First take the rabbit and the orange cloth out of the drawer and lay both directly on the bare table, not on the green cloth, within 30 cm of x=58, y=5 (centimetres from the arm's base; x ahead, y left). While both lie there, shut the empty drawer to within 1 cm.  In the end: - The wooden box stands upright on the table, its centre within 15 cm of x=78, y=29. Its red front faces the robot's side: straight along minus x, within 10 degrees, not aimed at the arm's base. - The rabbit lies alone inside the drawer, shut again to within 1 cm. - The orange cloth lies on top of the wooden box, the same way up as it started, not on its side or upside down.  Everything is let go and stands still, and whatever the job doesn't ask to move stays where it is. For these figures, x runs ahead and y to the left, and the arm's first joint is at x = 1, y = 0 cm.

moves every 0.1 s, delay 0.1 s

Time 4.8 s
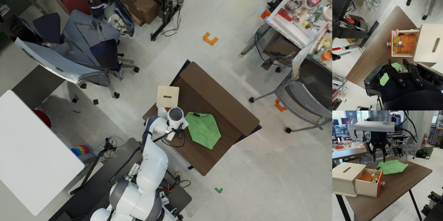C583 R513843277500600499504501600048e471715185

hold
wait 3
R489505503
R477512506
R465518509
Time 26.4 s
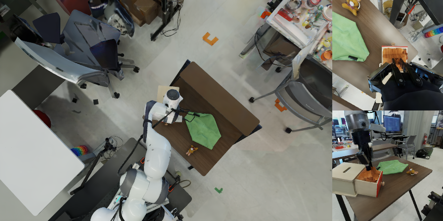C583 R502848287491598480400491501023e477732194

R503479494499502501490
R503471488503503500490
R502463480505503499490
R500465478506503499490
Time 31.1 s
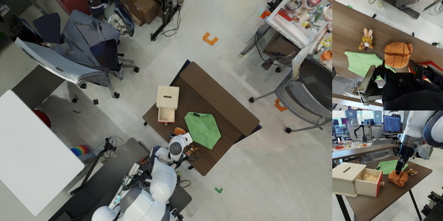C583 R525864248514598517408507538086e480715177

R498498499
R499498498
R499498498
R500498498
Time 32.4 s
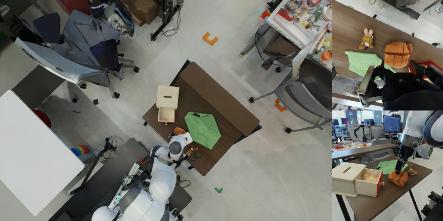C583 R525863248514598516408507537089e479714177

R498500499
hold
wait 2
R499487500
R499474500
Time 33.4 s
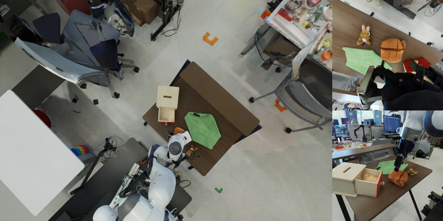C583 R520856252508597521405501532087e481711170

R458511534517478518464
R462517537518480517473
R472516536516485514483
R482512534514489512492
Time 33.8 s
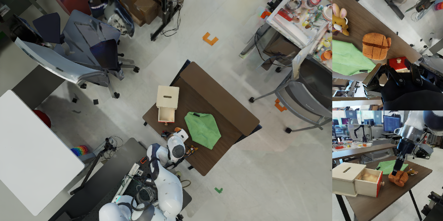C583 R506857257488594532402484510054e492716161

R494506529510494508500
R502502523508497505500
R506499518506499503500
R507497515505500502500
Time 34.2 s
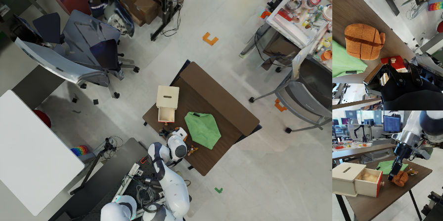C583 R501860262478590537403476502050e499723158

R508496513504500502500
R508496512504500501500
R508498510503500501500
R505500506
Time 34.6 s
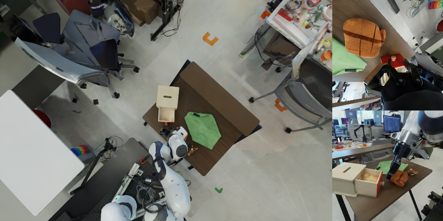C583 R502859264478589539403475501050e501725157

R502501503
hold
hold
hold
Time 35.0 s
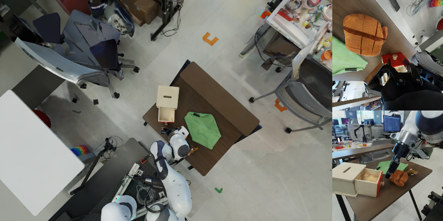C583 R503859266477588541403474501050e502726157

hold
hold
hold
hold
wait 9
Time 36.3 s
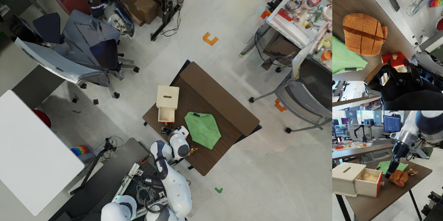C583 R503859266477588541403474501050e502726157

R499501499
R499501499
hold
hold
hold
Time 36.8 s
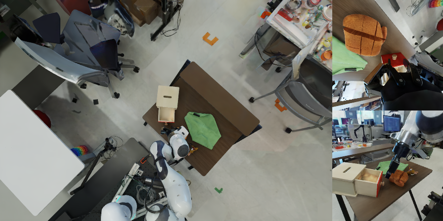C583 R503859265477589540403474501050e502726157

hold
R498510502
R495518505
R493523508
R492525512
R494524516503502501500
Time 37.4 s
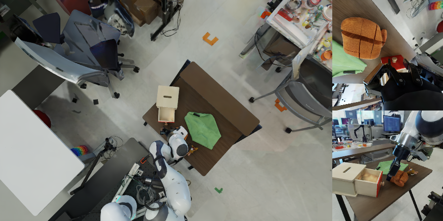C583 R502862264477590538403475500050e501727159

R496524518503502501500
R498523518503503501500
R499522518503502501500
R500517516503502501500
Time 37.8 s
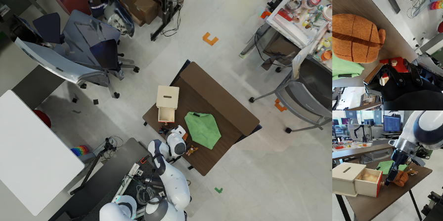C583 R500867266478590538403476500050e501729163

R500512514503502501500
R502509512503502501500
R502507511503502501500
R502507510502502501460
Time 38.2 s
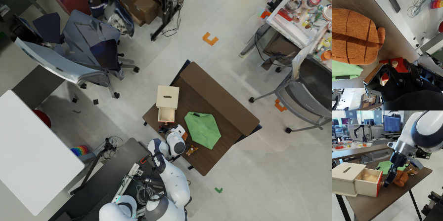C583 R499869267478590539403475500050e502732165

R501507510502502501460
R500507509502501501460
R500506506502501501462
R500504504501500501471
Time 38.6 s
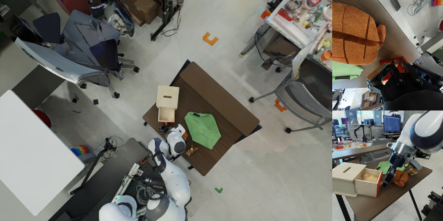C583 R500870269478589540403475502026e502733165

R500502501500500500478
R500502500500500500478
R500502500500500500478
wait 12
R500499512499500500490
R500497524498501501490
R499494536496502501490
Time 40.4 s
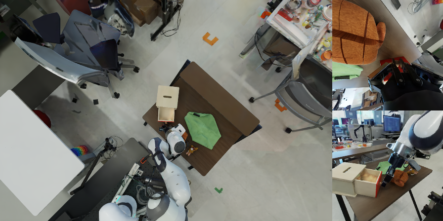C583 R500870271478588541403475502022e502734167

R500491544494503501490
R500492547493503501490
R501493548493503501490
R501495542494505501490
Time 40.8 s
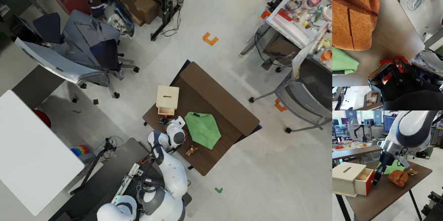C583 R500868283479590538403475506022e499735174

R501497536495508501490
R500499521496513501490
R500500508497517502490
R500500498498519502490
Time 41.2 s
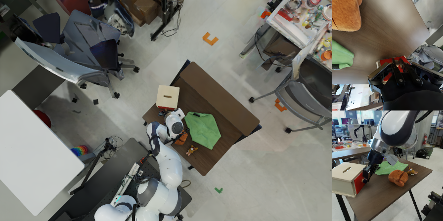C583 R500867294482591537404475515022e493737183

R500500491498521501490
R500500487497522501490
R500500483496523501490
R500500481496523501490
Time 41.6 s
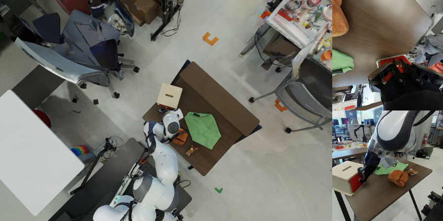C583 R499867297488590541409473533022e489736187

R501500480496523501490
R502500481496523501490
R503500481496523501490
R504500482496524501490
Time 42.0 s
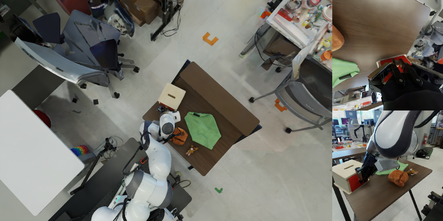C583 R499867298497590543418473551022e481734192

R504500483496524502490
R504500483496521502490
R504500483497518502490
R507500485497512502490
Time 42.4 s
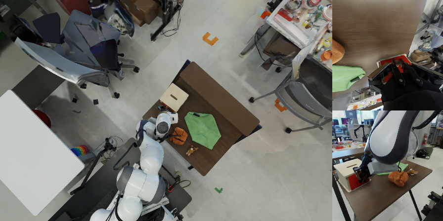C583 R500867298505591542430473567023e473732197

R510500487497508502490
R512500489497506502490
R515500492497505502490
R515500495497504502490
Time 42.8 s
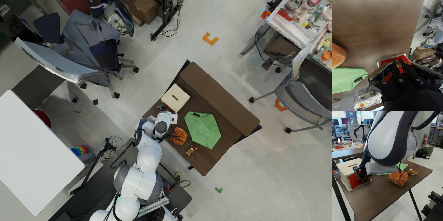C583 R501867298508591541435473571022e471732198

R514500498497503502490
R510500498497502502490
R507500497497502502490
R505500496498502502490
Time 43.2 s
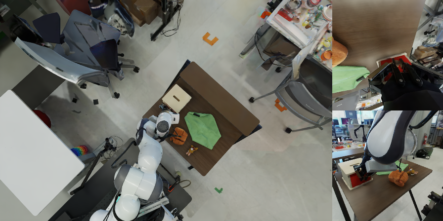C583 R504867299509591540436474572022e471732198

R504500496498501502490
R504500496498501502490
R504500496498501502490
R504500496498501502490
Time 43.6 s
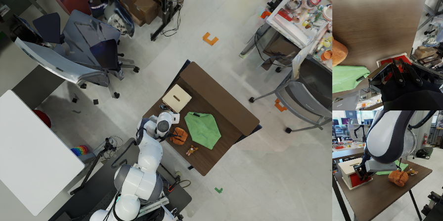C583 R504867299508591540436474573022e471732198

R503500496
R502500496
R501500496
R499500497
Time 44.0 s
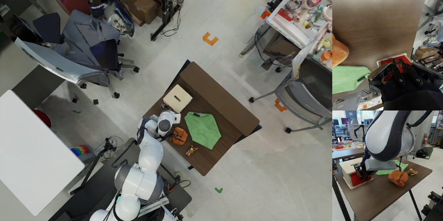C583 R505867298508592539438474574022e471732198

R498500497
R498500497
R498500497
R489501489500499499490
R481502482501498498490
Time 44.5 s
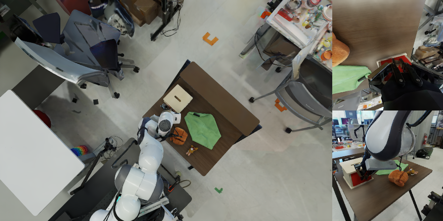C583 R506867298508592539438474574022e471732198

R471503472502497497490
R463503465503496496490
R458505460503496496490
R455506459503496496490
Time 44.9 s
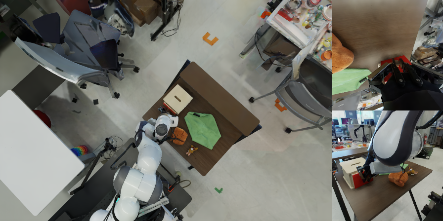C583 R501868293509591541436474572022e470730197

R455506459503496496490
R455506461502496497490
R461505468502496497490
R466503475501497498490
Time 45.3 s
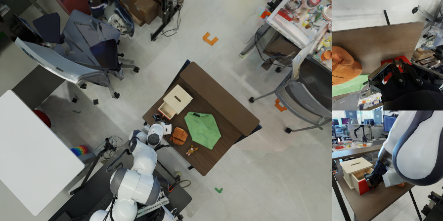C583 R491870282511589543433474570022e468727196

R475501486501498498490
R483498494
R487498497
R489498498
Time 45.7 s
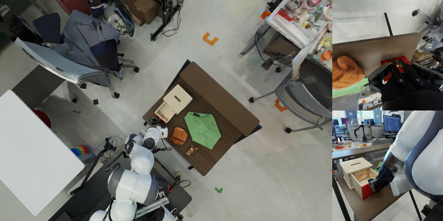C583 R487871277511589544432475569022e466726196

R490498498501498499533
R490498498501498499533
R491498499501498499533
R495496501502499499525
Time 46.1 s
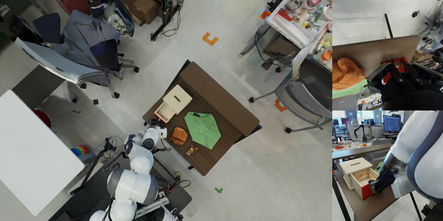C583 R485871276511589543431475568034e466725197

R501494504502500499516
R506495503501501500507
R506496503
R504497502
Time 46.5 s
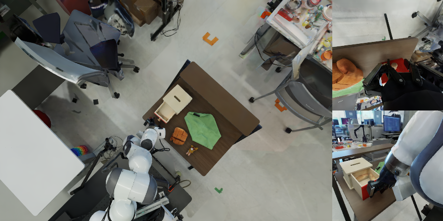C583 R483871276512589545430475567055e465725197

R501499502
hold
R499502500
R499503500
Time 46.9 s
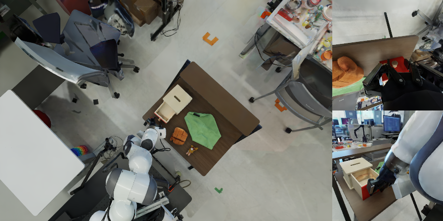C583 R484869277512588545431475568055e465725196

R499503500
R499502501
R499501501
R499501502
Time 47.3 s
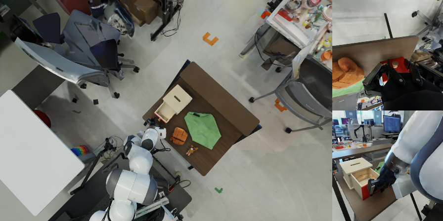C583 R484870276511589544431475568055e465725196

R499500502
R499500502
R499500502
hold
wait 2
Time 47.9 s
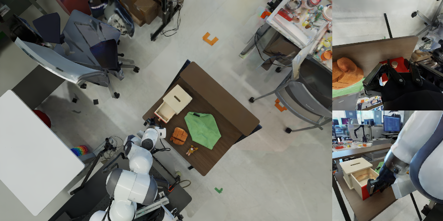C583 R484870277511589544431475568055e465724196

hold
R500489497
R499477494
R507462483
R515450470
R534459451
R550473437
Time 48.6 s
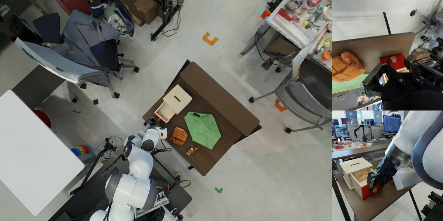C583 R487862276511588546431474568055e467720191

R561488429
R565499428
R563503432
R560504437
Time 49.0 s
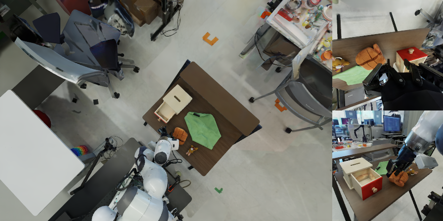C583 R506858257512589545432474569055e479714176

R558504442
R556505445
R552509449494498496500
R550512454487498492500
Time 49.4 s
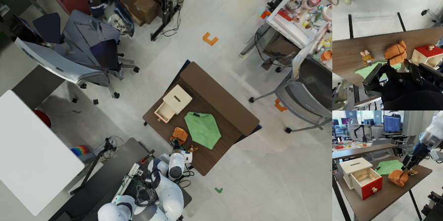C583 R526859237512589543432476570055e491714160

R542512465484498490500
R534508475483498489500
R526502484486498491500
R521499487489499492500
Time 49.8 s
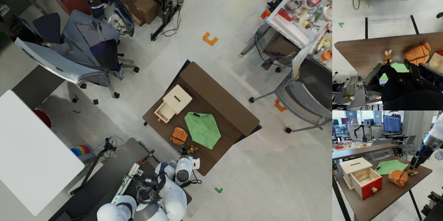C583 R539864224519593530431491572055e491715161

R514496491493499495500
R510496492496499496500
R506496495498499497500
R504496496
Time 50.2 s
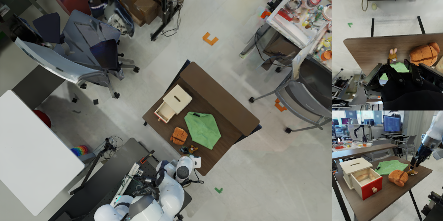C583 R543865223522594524430498572055e487714167

R503496498
R502496499
R501496500
R500496500
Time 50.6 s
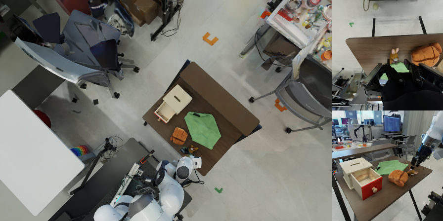C583 R544864222523594523430500572055e486714168

R499497499
R499499498
R498500497
R498500497
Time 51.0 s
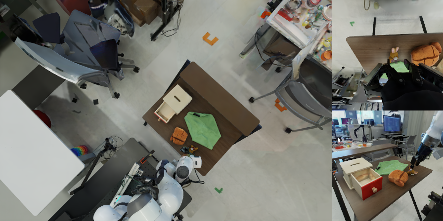C583 R544863222524594523430501571055e485713168

hold
hold
hold
hold
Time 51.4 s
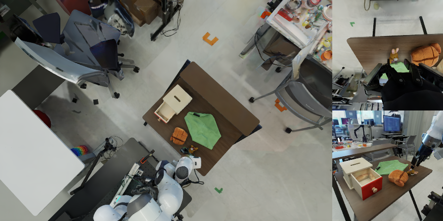C583 R543863222524594523430500571055e485713168

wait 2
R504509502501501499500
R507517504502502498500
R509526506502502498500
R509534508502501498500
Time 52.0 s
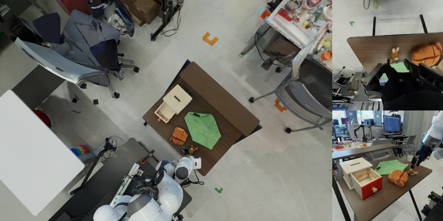C583 R544864221525594524431500572055e486714169

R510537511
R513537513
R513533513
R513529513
